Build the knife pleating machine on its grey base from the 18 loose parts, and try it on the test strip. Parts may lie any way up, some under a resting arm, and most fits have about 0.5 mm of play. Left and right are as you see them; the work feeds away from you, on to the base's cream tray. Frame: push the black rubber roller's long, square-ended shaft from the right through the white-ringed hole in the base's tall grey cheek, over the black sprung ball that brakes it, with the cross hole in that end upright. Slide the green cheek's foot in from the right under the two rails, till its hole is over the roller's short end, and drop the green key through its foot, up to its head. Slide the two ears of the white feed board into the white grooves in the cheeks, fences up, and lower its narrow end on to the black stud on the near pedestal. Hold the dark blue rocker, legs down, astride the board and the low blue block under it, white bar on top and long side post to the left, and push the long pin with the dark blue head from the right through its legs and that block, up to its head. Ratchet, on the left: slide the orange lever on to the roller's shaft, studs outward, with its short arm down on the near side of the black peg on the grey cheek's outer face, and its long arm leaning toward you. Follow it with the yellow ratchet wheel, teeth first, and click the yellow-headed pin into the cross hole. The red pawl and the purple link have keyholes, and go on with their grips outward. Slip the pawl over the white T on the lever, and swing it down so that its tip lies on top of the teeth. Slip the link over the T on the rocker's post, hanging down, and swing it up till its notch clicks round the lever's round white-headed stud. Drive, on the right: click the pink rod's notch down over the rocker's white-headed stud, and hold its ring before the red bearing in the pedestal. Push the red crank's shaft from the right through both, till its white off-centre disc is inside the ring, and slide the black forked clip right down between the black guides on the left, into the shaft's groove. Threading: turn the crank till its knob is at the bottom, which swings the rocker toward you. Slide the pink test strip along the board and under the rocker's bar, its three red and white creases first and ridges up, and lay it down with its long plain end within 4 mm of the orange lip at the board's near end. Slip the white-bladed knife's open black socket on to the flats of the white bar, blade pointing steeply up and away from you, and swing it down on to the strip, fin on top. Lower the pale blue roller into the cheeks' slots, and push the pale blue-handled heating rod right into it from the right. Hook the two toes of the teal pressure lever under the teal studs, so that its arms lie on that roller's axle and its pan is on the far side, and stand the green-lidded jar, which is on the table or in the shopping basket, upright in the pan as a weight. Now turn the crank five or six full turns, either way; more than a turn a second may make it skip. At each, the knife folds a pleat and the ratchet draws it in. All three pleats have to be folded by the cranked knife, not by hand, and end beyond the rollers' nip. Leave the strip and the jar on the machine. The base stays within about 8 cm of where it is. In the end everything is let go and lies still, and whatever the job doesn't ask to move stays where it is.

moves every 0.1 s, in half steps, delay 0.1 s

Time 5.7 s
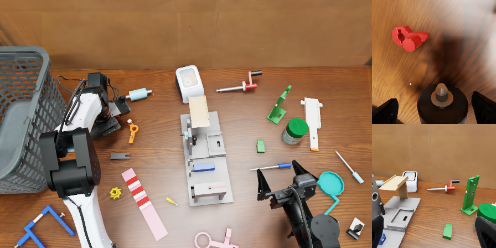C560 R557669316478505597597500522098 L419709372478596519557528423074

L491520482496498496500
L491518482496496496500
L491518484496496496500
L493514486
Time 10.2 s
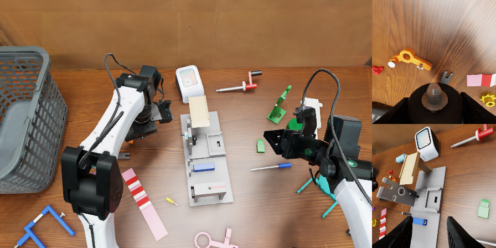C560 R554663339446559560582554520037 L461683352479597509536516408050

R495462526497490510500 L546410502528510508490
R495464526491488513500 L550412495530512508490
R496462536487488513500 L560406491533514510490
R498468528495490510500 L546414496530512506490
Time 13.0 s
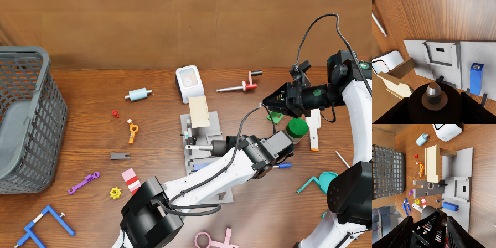C560 R552652354424561521563577505037 L530683335485578560494560420050

L544506568531486486490
L528496583531482484490
L516480565527484489490
L500478566524486493490
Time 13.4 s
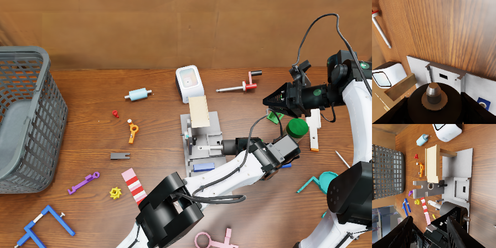C560 R552652354424561522563577505037 L537691342487575565501566425050

L495478562522490495490
L497476554520492495490
L493480548516494499490
L492484542514496501490
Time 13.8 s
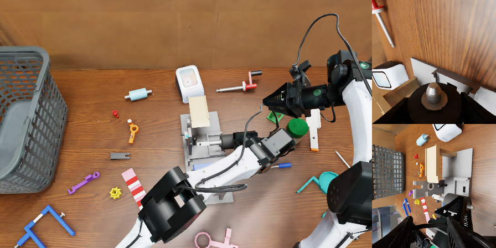C560 R552652354424561521563577505037 L537693348487573567506568427050

L492486540514498503490
L492484534512498503490
L490484529512498505490
L487486527510498505490
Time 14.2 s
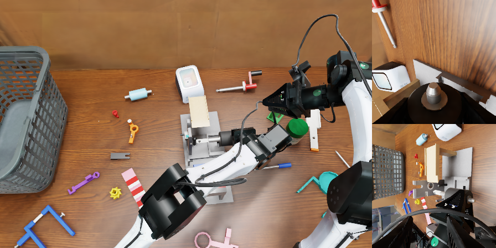C560 R552653354424561521563578505037 L536694351488572568507569428050

L485490527510498505490
L481494527510498505490
L479496525508498508490
L481492521508498508490
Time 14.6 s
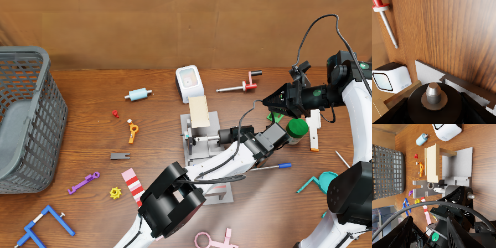C560 R552652354424561521563577505037 L535695353488571569508570429050

L489486519508500506490
L491486515508500506490
L493484512508500506490
L493482512508498504490
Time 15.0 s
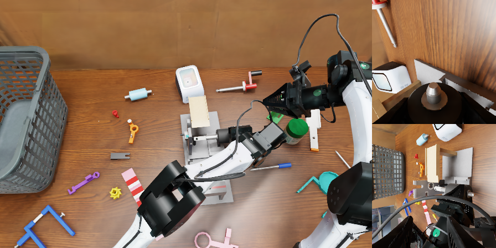C560 R552652354424561522563577505037 L534696354487571569507570429050

L493482514508498504490
L493482512508498504490
L493482512508498504490
L496486508506498502490
